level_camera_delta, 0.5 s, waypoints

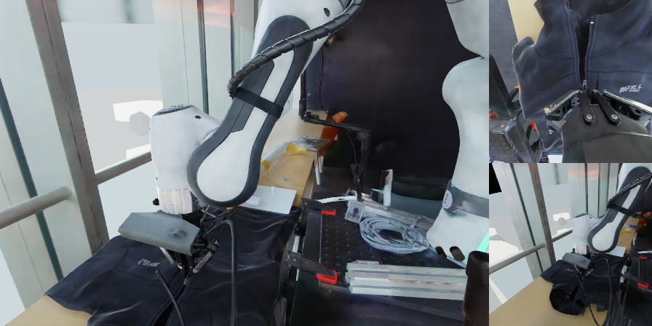R -115 397 412, 0 100 0, -94 0 34, 12. Camera 448, 0 34 94, 100 0 0

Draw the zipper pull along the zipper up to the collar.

R486501441500500499488
